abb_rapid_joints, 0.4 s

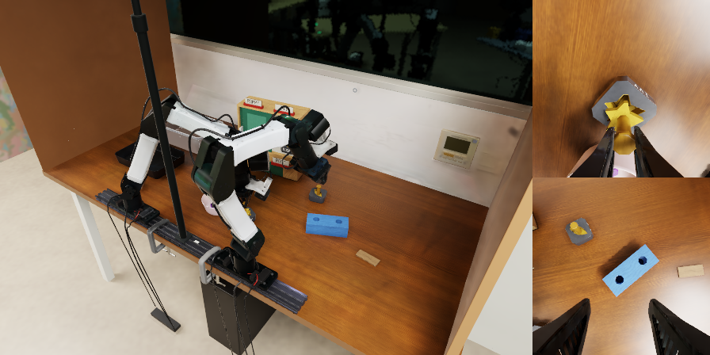R joints -15 68 66 -59 0 0, 281 -325 232, 48 -13 -87, -26 -97 1, 54. L joints -59 116 87 -56 -2 15, 207 -95 73, 5 -6 -100, -96 -27 -4, 18. Camera -598 -742 901, 67 47 -57, 57 -82 -1
T_ROB_R: MoveAbsJ [-15.0,68.2,66.4,-58.8,0.4,0.1], vmax, fine, tool0;
T_ROB_R: g_MoveTo 54.3;
T_ROB_L: MoveAbsJ [-59.1,116.1,87.2,-56.1,-1.9,14.8], vmax, fine, tool0;
T_ROB_L: g_MoveTo 18.0;

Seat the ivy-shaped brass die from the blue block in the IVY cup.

T_ROB_R: g_MoveTo 54.4;
T_ROB_L: MoveAbsJ [-59.0,119.2,91.2,-57.7,-2.3,9.3], vmax, fine, tool0;
T_ROB_L: g_MoveTo 0.0;
